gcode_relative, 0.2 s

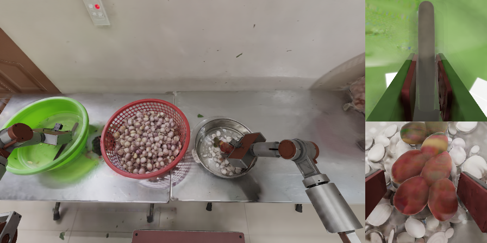R 614 -186 36, 34 41 -84, 77 -64 0, 66. L 706 597 25, 56 -11 -82, -18 -98 0, 14. Camera 303 3 796, 52 3 -85, 1 -100 -2

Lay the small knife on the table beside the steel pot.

T1 G91 G1 X-2.2 Y3.3 Z17.1 A-0.1 B0.1 C0.1 S64.7
T2 G91 G1 X-1.5 Y-2.1 Z15.9 A0.0 B0.0 C-0.5 S0.0
